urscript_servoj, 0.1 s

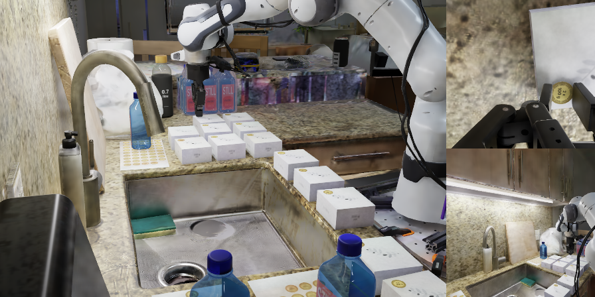R joints -56 48 -13 -71 11 118 -57, 313 -684 62, -1 0 -100, 21 98 0, 18. Camera 875 772 459, -39 -87 -32, -91 41 0
servoj([-0.9820, 0.8399, -0.2340, -1.2341, 0.1884, 2.0527, -0.9986])
rq_move(200)

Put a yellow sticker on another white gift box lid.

servoj([-0.9906, 0.8522, -0.2275, -1.2157, 0.1960, 2.0455, -1.0073])
rq_move(231)
